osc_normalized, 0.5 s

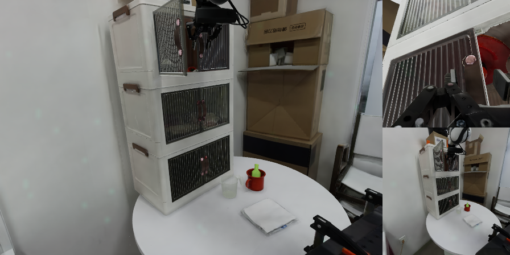R 759 45 676, 60 -16 -79, 28 96 1, 50. Camera 4 493 601, 86 -43 -28, -47 -88 -6

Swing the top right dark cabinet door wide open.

[0.001, -0.009, 0.004, 0.000, 0.000, 0.000, 1.00]
